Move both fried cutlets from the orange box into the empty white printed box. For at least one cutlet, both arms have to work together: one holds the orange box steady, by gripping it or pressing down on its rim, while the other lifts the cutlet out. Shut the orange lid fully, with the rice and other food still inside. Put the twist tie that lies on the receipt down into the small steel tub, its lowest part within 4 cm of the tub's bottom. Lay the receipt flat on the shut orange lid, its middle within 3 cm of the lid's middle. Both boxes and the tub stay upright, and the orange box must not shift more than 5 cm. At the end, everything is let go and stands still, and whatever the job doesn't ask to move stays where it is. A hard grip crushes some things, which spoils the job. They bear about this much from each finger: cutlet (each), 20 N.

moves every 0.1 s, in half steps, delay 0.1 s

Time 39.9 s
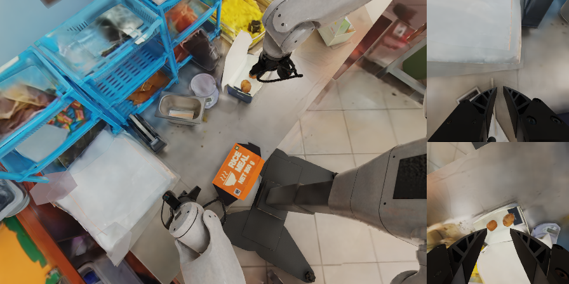C574 R549656361507597521418518445043e608544350 L473687251469592524559499580022e530598170

L496510487497494499500e499502503
L501504497
L502504499
L501504497
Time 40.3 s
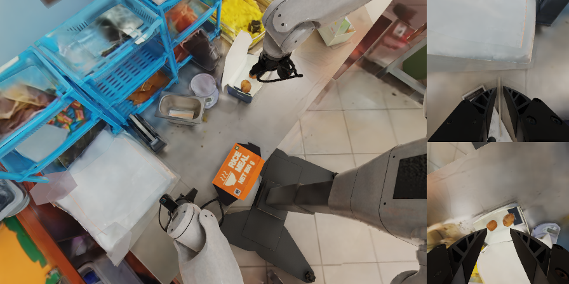C574 R549656361507597521418518445043e608544350 L472689248469593521556500583022e530598171

L501504497
L503502496
L502502499
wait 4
L499514498
L500528496
L503534496
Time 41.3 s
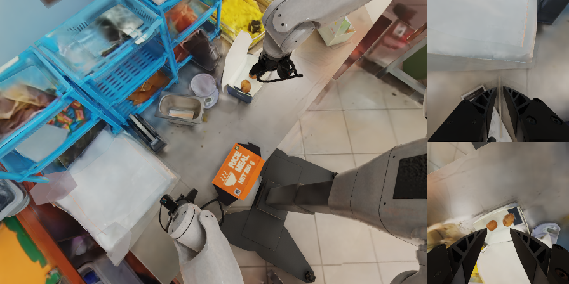C574 R549656361507597521418518445043e608544350 L472690248468592521555500583022e530598171

L502530499
L501520502
L501514502
L499508503
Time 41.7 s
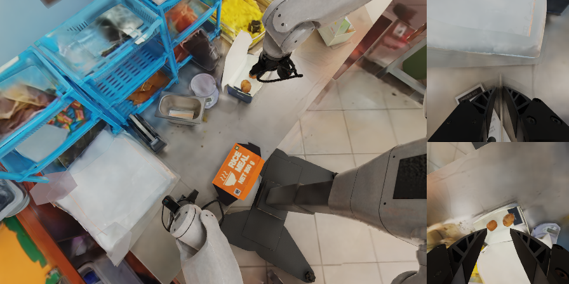C574 R549656361507597521418518445043e608544350 L472696248469593521555500583022e529600172

L500506500
L502506499499500498492
L502506499499500498492
L504506498499502498488
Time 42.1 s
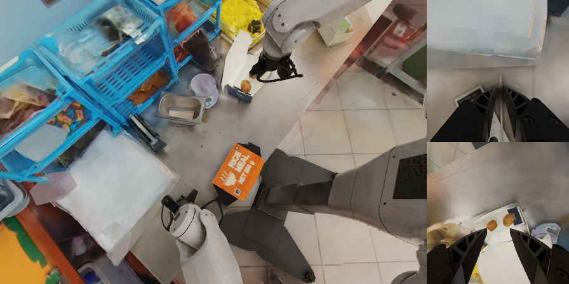C574 R549656361507597521418518445043e608544350 L471696248468592521555500583017e529600172

L505506497499502498489
L505506497499500498492
L505506497
L505506497
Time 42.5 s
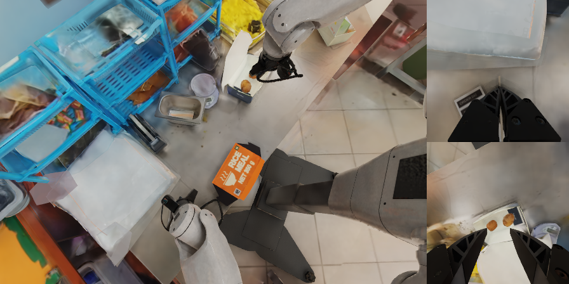C574 R549656361507597521418518445043e608544350 L471696248468592522556500583002e529600172

L505506497
L505506497
L505506497
L505506497
L505506497
L505506497
L520460499498498501498
L534416501
L532396542505492511498
L528408576510486520498
